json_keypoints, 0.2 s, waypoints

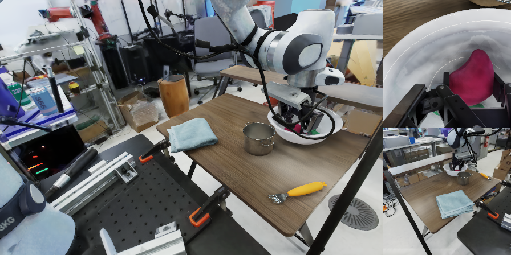R 715 -78 27, 0 0 -100, 21 98 0, 53. Camera 180 -333 420, 42 73 -53, 81 -57 -15
{"arm": {"points": [715.4, -78.8, 146.8, 707.9, -113.8, 26.6, 723.1, -42.8, 26.9]}}

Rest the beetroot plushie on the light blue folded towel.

{"arm": {"points": [714.5, -79.7, 176.6, 710.5, -96.0, 56.6, 717.5, -63.5, 56.5]}}
